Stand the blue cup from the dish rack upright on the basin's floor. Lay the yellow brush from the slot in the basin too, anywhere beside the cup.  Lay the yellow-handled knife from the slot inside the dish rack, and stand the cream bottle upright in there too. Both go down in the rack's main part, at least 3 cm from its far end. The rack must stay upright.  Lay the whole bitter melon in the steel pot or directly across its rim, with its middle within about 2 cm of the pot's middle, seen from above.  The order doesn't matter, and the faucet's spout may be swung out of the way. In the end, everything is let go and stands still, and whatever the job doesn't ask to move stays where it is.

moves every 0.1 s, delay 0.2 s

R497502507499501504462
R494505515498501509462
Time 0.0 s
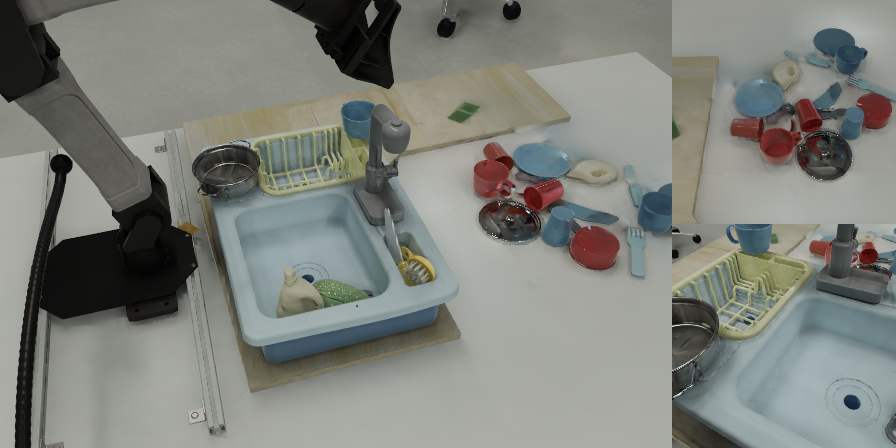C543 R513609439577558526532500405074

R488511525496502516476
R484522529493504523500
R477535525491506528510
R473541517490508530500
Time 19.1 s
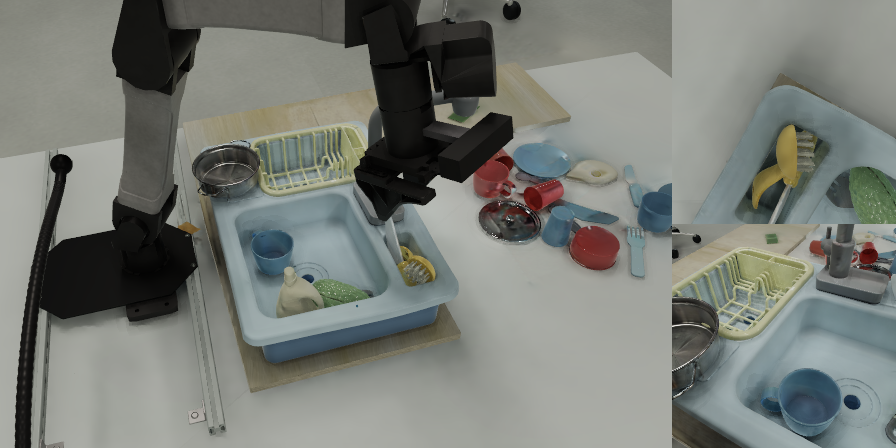C543 R516634395521597491434507425051

R502498498
R502498499
R501498500
hold
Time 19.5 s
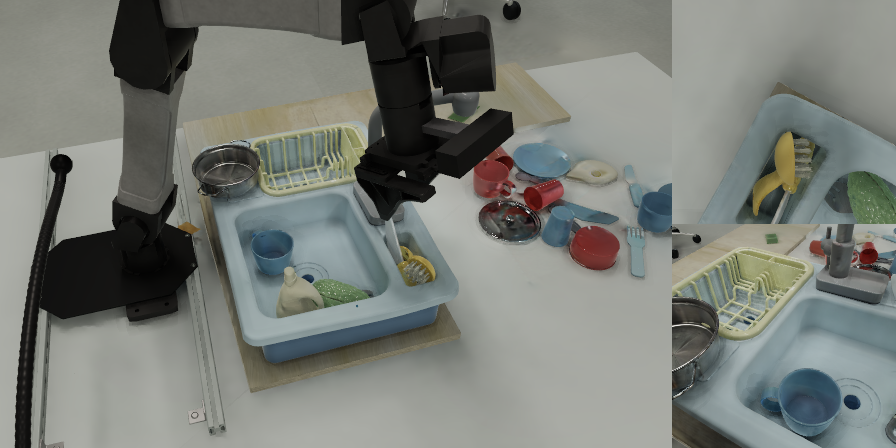C543 R516634394522597488432507427051

R501499501
hold
R501499501
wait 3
R505509495499499499500
R510519490498499498500
R513529487497498498500
R511536485497498500500
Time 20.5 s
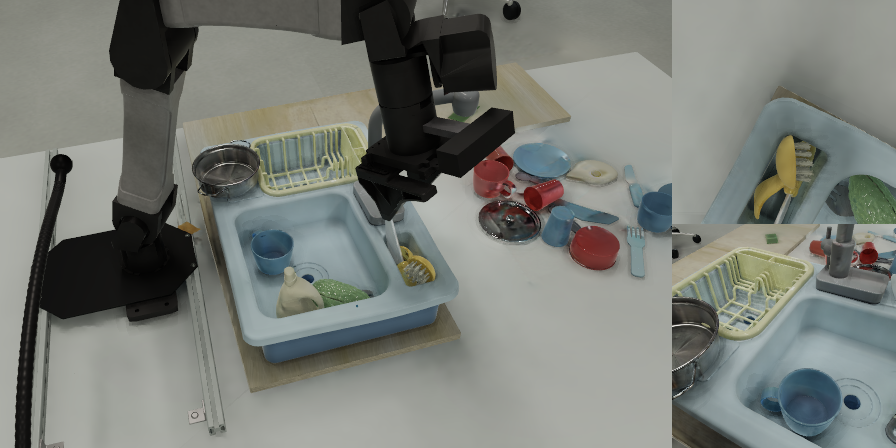C543 R517634394523597488432507427051

R509531486497498501500
R509528488497498501500
R508528490498498502500
R504528493499498504500
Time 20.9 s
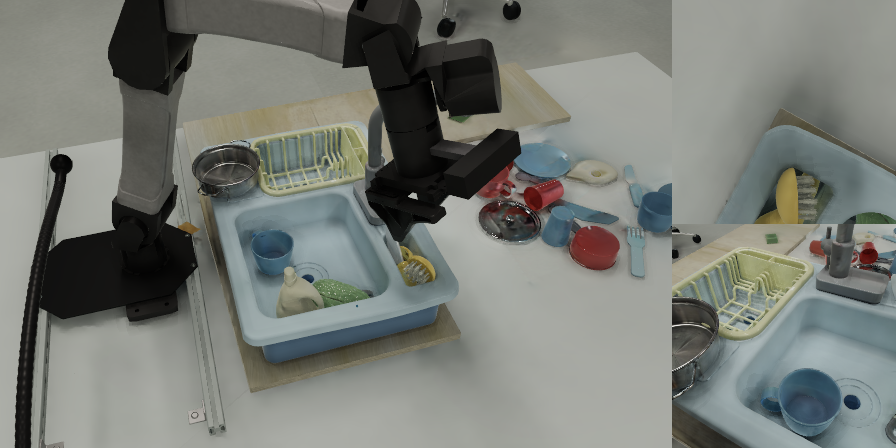C543 R520639391527595486433508426051

R501530493500498505500
R500531494500499506500
R499531495501499506500
R498528496501499507500
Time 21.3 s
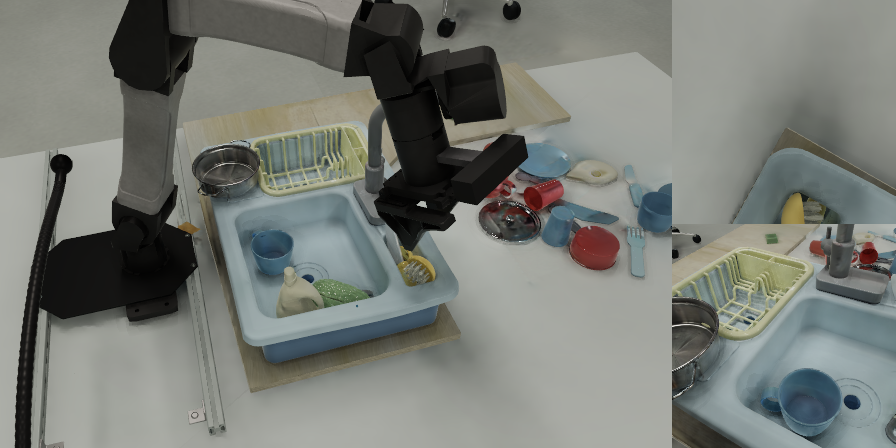C543 R524642389531594484434509426051

R497528496501499506500
R497528496501499506500
R496530497501499507500
R497529497501499507500
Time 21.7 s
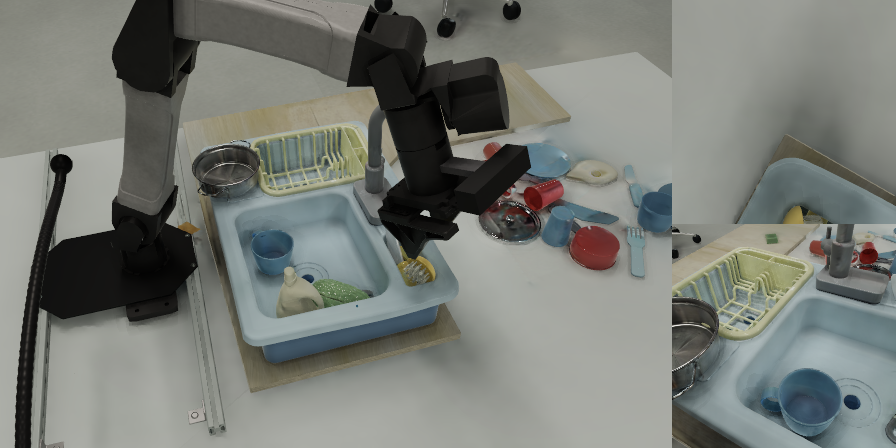C543 R525644389531594484433509426051

R496527498501498507500
R494525498501498507500
R493523498501499507500
R493523498501499507500
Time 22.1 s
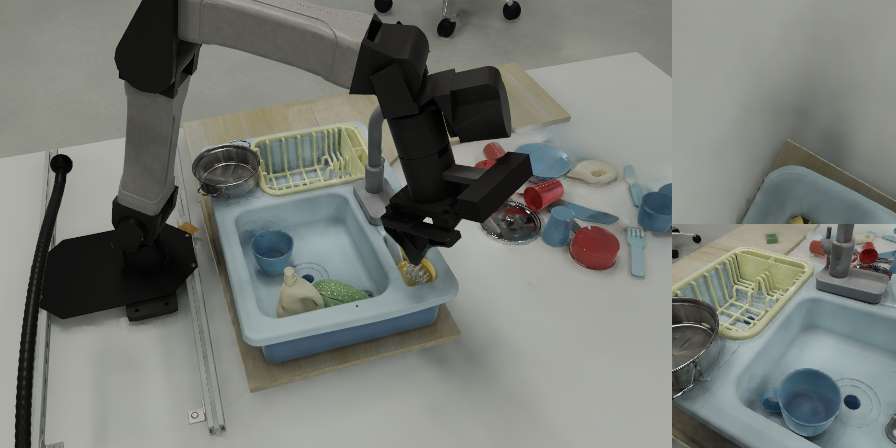C543 R526646388531594483434509426051

R493522499501499507500
R492522499501499507500
R493520499501499507500
R495512499501499504500
